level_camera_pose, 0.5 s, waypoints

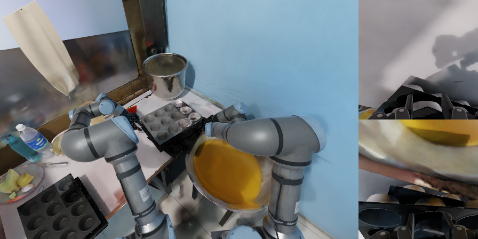R 133 876 732, -61 76 20, -32 -1 -95, 40. L -283 873 740, 64 76 -9, 14 0 99, 40. Camera 952, -2 73 68, 100 3 0
R533719433439576520468499405040 L429718435564576491514500599040

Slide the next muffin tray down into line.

R530719433439576520468499405040 L432719435564576492512500599040
